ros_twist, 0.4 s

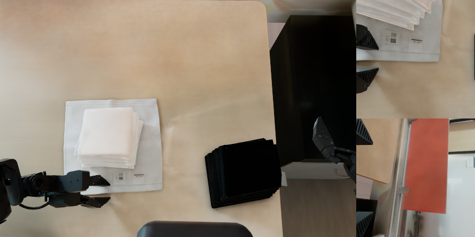R 379 -362 272, 94 21 -26, 22 -97 3, 108. L 195 232 24, 4 -49 -87, -100 -9 1, 33. Camera 147 12 962, 28 0 -96, 1 -100 0

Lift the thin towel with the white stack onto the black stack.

right_twist: {linear: {x: 0.000, y: 0.000, z: 0.000}, angular: {x: 0.00, y: 0.00, z: 0.00}}
right_gripper: {position: 0.108}
left_twist: {linear: {x: -0.001, y: 0.000, z: -0.002}, angular: {x: 0.01, y: -0.01, z: 0.01}}
left_gripper: {position: 0.036}
